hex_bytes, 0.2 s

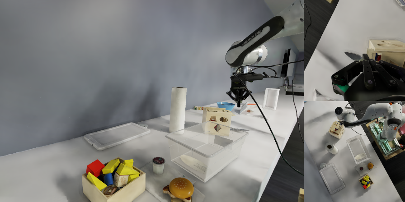R 504 167 829, 13 99 2, -97 13 20, 0. Camera 359, 1 19 98, 100 -3 0

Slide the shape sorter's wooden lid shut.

70977A87181081281EFF7
